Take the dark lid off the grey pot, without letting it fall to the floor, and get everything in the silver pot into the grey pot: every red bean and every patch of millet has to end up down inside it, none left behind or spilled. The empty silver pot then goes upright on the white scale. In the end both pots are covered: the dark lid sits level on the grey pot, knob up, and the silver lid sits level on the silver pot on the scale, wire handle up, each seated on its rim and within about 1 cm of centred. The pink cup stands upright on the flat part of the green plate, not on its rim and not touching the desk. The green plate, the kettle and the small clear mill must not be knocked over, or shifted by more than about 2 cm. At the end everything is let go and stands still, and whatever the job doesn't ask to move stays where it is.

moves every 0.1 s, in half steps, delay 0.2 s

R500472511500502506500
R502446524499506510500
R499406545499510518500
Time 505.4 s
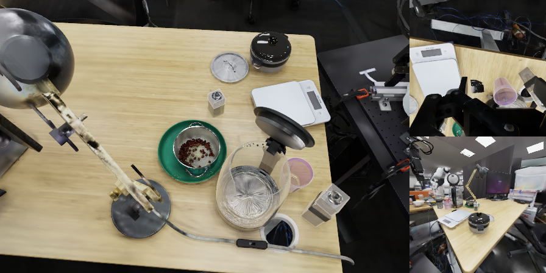C563 R596629330488599499508500400089e714542378

R497374565501514523500
R491358581503516527500
R484356588503518530500
R475372586503518527500
R470390583504518525500
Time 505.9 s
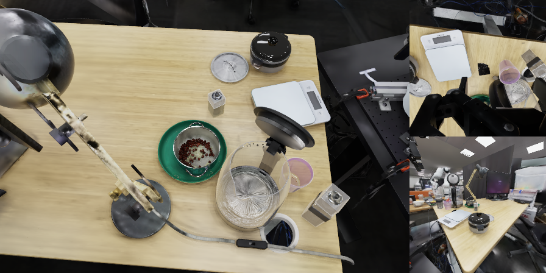C563 R593612337476597498502499400089e723549379

R466412575504516520500
R465428568505514515500
R475454548505508510500
R483472530505504507500
R488484519
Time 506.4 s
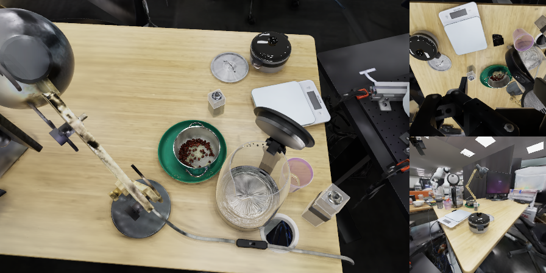C563 R588594350461592501492498400089e729555376

R491488513
R491488513
R491490513
R492490512
R493494507
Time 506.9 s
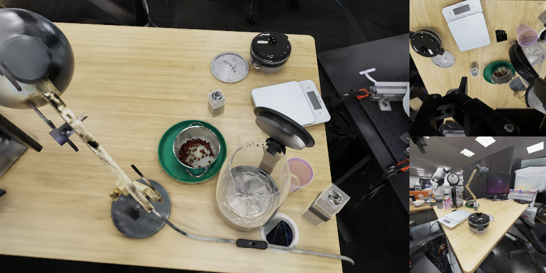C563 R587592352460591503491499400089e729555375

R496496504
hold
hold
hold
hold
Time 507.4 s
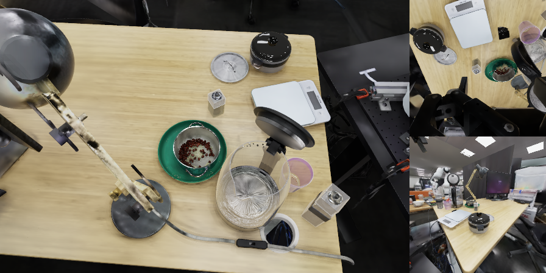C563 R586591353459591504491500400089e729555375

R487522518500494494470
R475542536500488489470
R473546538498488490472
R468558544500486489481
R468564547501482487490
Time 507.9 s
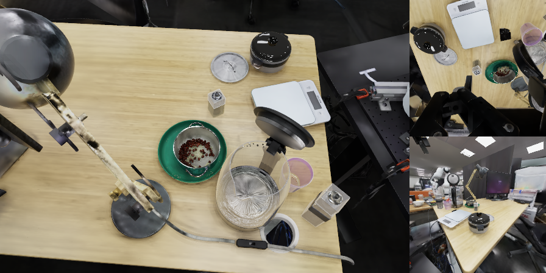C563 R584593356461592502494500400073e728553375

R465570552501480487500
R475552536500486489500
R475554536500486489500
R473556541501484490500
R468562549501480487500
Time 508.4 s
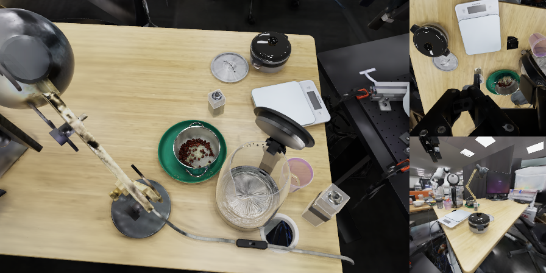C563 R578603366468595499505500400058e720546377

R466568555501480487500
R463570555502480486500
R460568555502480486500
R470546535502484489500
R469544534502484489500
